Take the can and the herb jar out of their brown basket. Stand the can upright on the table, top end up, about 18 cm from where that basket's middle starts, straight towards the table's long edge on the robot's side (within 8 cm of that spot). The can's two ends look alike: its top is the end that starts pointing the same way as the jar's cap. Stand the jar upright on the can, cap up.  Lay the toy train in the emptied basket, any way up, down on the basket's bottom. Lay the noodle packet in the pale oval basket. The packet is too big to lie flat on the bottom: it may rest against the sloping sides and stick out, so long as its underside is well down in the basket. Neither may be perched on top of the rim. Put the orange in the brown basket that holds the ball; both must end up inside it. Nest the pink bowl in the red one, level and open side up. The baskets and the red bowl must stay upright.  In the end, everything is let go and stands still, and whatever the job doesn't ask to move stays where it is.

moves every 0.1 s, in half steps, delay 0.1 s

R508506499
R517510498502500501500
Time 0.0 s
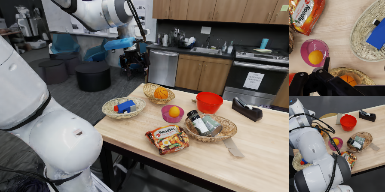C530 R494569413520597488418523552089e438483310

R543526499503500505495
R565538500505500507495
R584550500505500509490
R591556500505500509500
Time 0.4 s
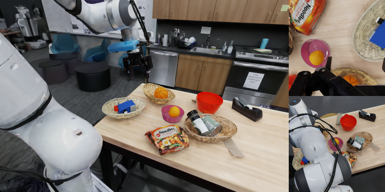C530 R499572412518598489418521553083e440483312

R588554503505498509500
R586552504505498509495
R586552504507498511495
R581548506508498509500
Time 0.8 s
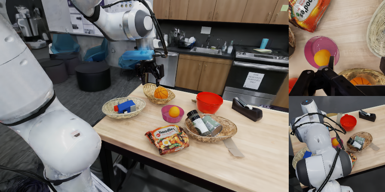C530 R511581411514599491418516555075e445482317

R584548508508498509495
R586546509507498511495
R585544511507498511500
R588548513508498512495
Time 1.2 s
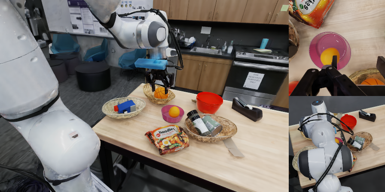C530 R523589410509599494418511555068e451482322

R585548514508498512495
R578544513508498509500
R561534514505498507500
R550528515505496507500
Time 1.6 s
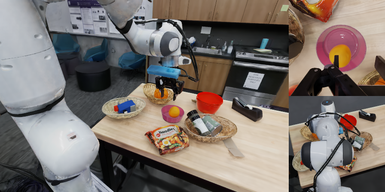C530 R533596410504600496417506556063e458484328

R541524516506496505500
R537520515506498505500
R534518513505498504500
R531514510
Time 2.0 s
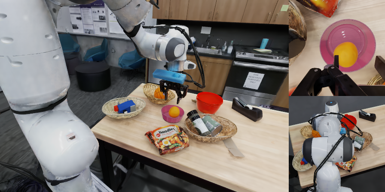C530 R538600410502600497417503556063e463485332

R528512510
R525512511506498502500
R522512511506498502500
R521514510505498504500
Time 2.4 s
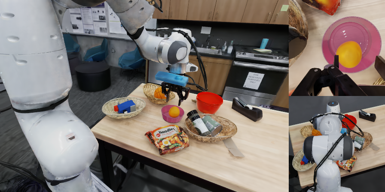C530 R540603410501600498417502556063e465486334

R519508508
R518504510
R515500510
R515496510
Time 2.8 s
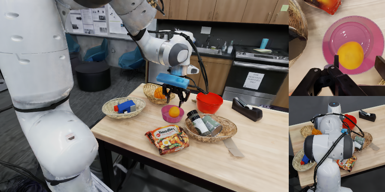C530 R540605410500600498417501556063e466486335

R514496509
R514496509
R512496507
R509500505
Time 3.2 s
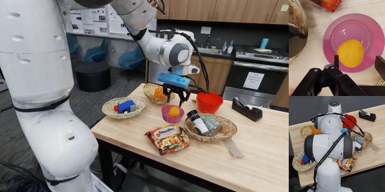C530 R541604411500600499417500556063e466486335

R505500504
hold
hold
hold
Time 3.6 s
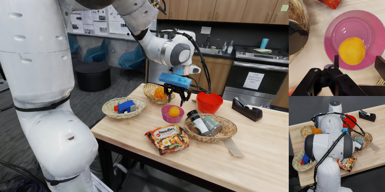C530 R542604412499600500417500555063e467487336

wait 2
R498512499
R498524499
R498552499
R497578497
R495586496
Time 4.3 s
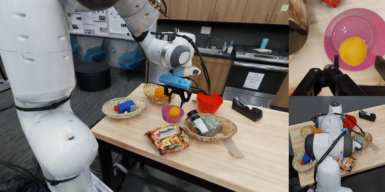C530 R543608412500600500417500556063e469487337

R494584495
R493560496
R493536496
R493516496
